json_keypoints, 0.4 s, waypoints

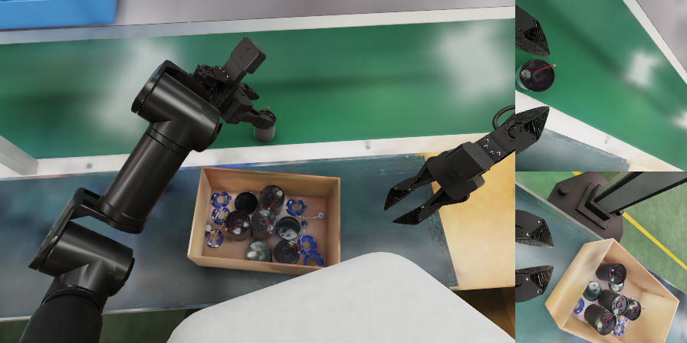R 311 -254 195, -26 54 -80, 91 42 0, 23. L 599 -19 152, 33 -56 -76, -86 -50 0, 65. Camera 148 28 861, 38 -2 -93, -7 -100 0
{"right": {"points": [341.8, -319.4, 290.9, 291.7, -263.3, 195.1, 330.6, -245.1, 195.0]}, "left": {"points": [558.9, 48.2, 243.0, 562.2, -40.6, 151.9, 635.4, 2.1, 152.3]}}

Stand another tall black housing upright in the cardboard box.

{"right": {"points": [341.8, -319.5, 290.9, 292.1, -263.1, 195.1, 330.1, -245.3, 195.0]}, "left": {"points": [566.6, 42.4, 236.4, 575.2, -47.1, 146.6, 645.0, -1.2, 146.4]}}
